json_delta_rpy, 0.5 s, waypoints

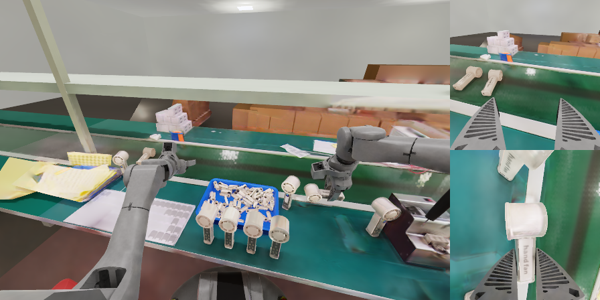R 350 -432 77, 32 -19 -93, 93 -11 34, 38. L 513 221 145, 90 -2 -44, -2 -100 2, 119. Base. Camera -240 26 605, 89 -2 -46, -2 -100 0

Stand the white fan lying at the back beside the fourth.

{"right": {"position": {"x": 1.4, "y": -1.0, "z": 2.6}, "grip": 0.21}, "left": {"position": {"x": 0.1, "y": 0.0, "z": -0.2}}, "base": {"forward": -0.5, "left": -0.3, "turn_left": -0.1}}
